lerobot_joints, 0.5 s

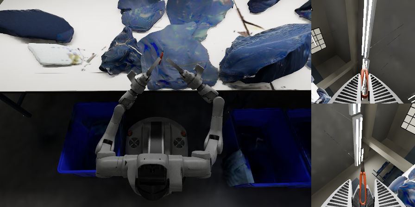R joints -61 -27 9 -101 105 -53 14, 597 -86 228, 46 78 43, 72 -4 -69, 46. L joints 66 23 16 -113 -100 16 -12, 601 -25 228, 53 -63 57, -72 3 70, 15. Camera -154 -37 990, 51 3 -86, 1 -100 -3
{"right_j1.pos": -60.8, "right_j2.pos": -26.5, "right_j3.pos": 9.0, "right_j4.pos": -101.1, "right_j5.pos": 104.8, "right_j6.pos": -52.8, "right_j7.pos": 14.5, "right_grip.pos": 38, "left_j1.pos": 66.2, "left_j2.pos": 22.7, "left_j3.pos": 15.9, "left_j4.pos": -112.9, "left_j5.pos": -99.8, "left_j6.pos": 16.2, "left_j7.pos": -11.8, "left_grip.pos": 12}

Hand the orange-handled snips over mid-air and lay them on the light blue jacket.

{"right_j1.pos": -56.7, "right_j2.pos": -23.6, "right_j3.pos": 5.2, "right_j4.pos": -100.1, "right_j5.pos": 104.2, "right_j6.pos": -50.8, "right_j7.pos": 11.0, "right_grip.pos": 32, "left_j1.pos": 66.2, "left_j2.pos": 22.7, "left_j3.pos": 15.9, "left_j4.pos": -112.8, "left_j5.pos": -99.9, "left_j6.pos": 16.2, "left_j7.pos": -11.8, "left_grip.pos": 0}
